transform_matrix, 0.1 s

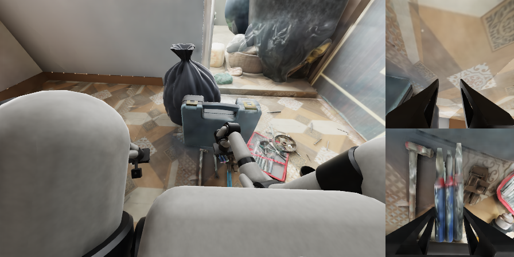R 471 -91 123, 7 -3 -100, 18 -98 4, 52. L 417 337 132, 22 -5 -97, -13 99 -8, 40. Base. Camera 60 60 779, 69 2 -73, 3 -100 0
right matrix: 0.981 0.182 0.072 0.471 0.184 -0.982 -0.029 -0.091 0.066 0.042 -0.997 0.123; gripper: 0.052
left matrix: -0.967 -0.129 0.218 0.417 -0.143 0.989 -0.049 0.337 -0.209 -0.078 -0.975 0.132; gripper: 0.040
base: 0.000 0.000 0.000

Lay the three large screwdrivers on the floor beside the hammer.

right matrix: 0.981 0.181 0.067 0.472 0.184 -0.982 -0.047 -0.074 0.057 0.058 -0.997 0.122; gripper: 0.047
left matrix: -0.967 -0.130 0.219 0.417 -0.143 0.989 -0.047 0.338 -0.210 -0.077 -0.975 0.131
